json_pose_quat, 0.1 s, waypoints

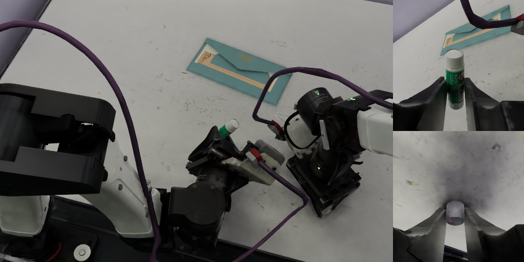R 192 -171 15, 0 1 -100, 72 -69 0, 19. L 227 35 114, 100 -7 0, -6 -85 -53, 19. Camera -120 -10 702, 50 13 -86, 26 -97 0
{"right": {"position": [0.192, -0.171, 0.015], "rotation": [0.003, -0.920, -0.393, -0.003], "gripper": 0.019}, "left": {"position": [0.227, 0.035, 0.114], "rotation": [0.170, -0.672, 0.216, -0.687], "gripper": 0.019}}

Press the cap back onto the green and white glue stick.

{"right": {"position": [0.192, -0.171, 0.019], "rotation": [0.001, -0.921, -0.391, 0.000], "gripper": 0.000}, "left": {"rotation": [0.169, -0.673, 0.216, -0.687], "gripper": 0.000}}
